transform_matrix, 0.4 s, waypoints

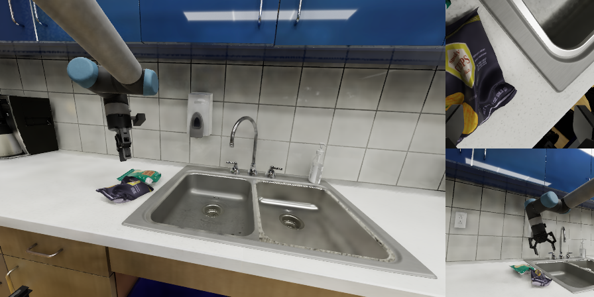R 518 174 162, -23 -28 -93, -60 -71 36, 85. Camera 33 -238 350, 97 12 -23, 14 -99 6
matrix: 0.763 -0.604 -0.229 0.518 -0.646 -0.712 -0.275 0.174 0.003 0.358 -0.934 0.162; gripper: 0.085

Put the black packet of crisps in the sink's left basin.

matrix: 0.777 -0.546 -0.312 0.591 -0.629 -0.679 -0.379 0.245 -0.005 0.491 -0.871 0.105
